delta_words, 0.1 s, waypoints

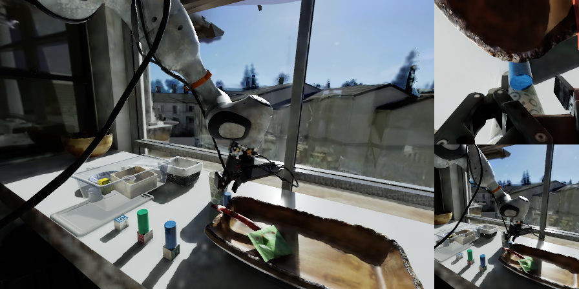R 44 313 626, -21 93 30, -85 -2 -53, 57. Camera 389, 1 22 98, 100 -2 0

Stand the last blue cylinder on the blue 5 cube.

R right 3 down 20 away 11 tipaway 1 cw 1 tipright 1 close 1
